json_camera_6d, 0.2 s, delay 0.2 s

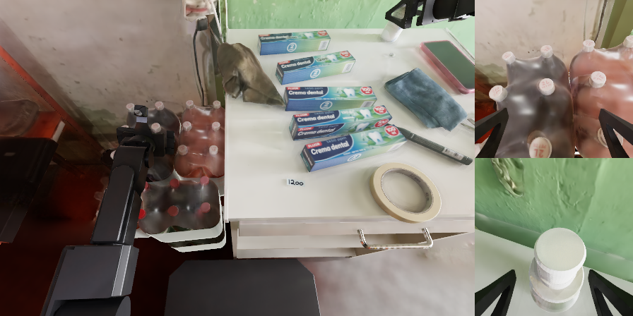R 422 -373 538, -30 -41 86, 93 -30 18, 79. L -256 -75 637, -10 -45 89, 99 6 14, 99. Base. Camera 341, 1 -51 -86
{"right": {"position": [0.422, -0.373, 0.538], "rotation": [-0.187, -0.860, -0.475, 0.935, -0.305, 0.184], "gripper": 0.079}, "left": {"position": [-0.256, -0.075, 0.637], "rotation": [0.117, -0.890, -0.442, 0.988, 0.059, 0.142], "gripper": 0.099}, "base": [0.000, 0.000, 0.000]}

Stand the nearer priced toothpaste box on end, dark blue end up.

{"right": {"position": [0.427, -0.356, 0.527], "rotation": [-0.190, -0.862, -0.470, 0.932, -0.309, 0.189], "gripper": 0.080}, "left": {"position": [-0.256, -0.075, 0.637], "rotation": [0.116, -0.891, -0.440, 0.988, 0.059, 0.142], "gripper": 0.099}, "base": [0.000, 0.000, 0.002]}
